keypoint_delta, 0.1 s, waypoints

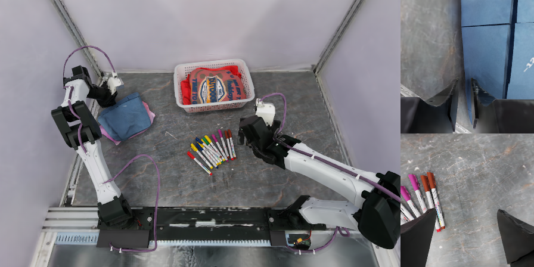R 191 722 398, 11 61 79, 99 -1 -13, 81. L -442 832 653, 40 80 44, 53 19 -83, 16. Camera 863, -2 87 49, 100 2 0

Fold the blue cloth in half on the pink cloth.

R500500500 L502499498491497512508503486
